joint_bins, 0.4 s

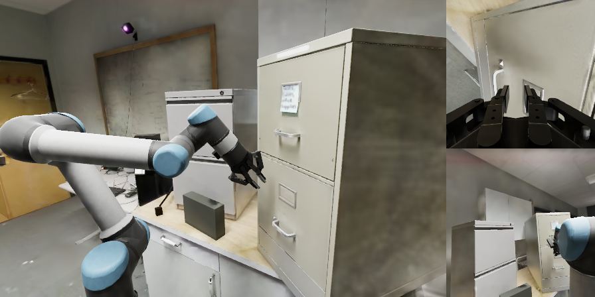R joints -238 -114 122 -136 -82 -107, 376 -286 374, 44 -44 -79, 63 -47 61, 22. Camera -263 -572 650, 82 53 -23, 54 -84 -4

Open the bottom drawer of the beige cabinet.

88 158 144 121 170 83 66
